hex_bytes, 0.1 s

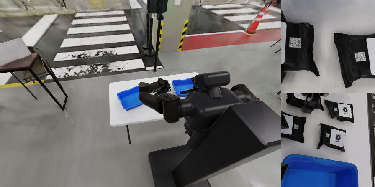R 410 899 815, -37 73 58, 92 18 36, 53. L 194 1046 871, -20 97 17, 95 15 28, 68. Camera 1059, 0 75 67, 100 0 0

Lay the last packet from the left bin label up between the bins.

8008008008008008007F47F37F275F8077F97FB3DE
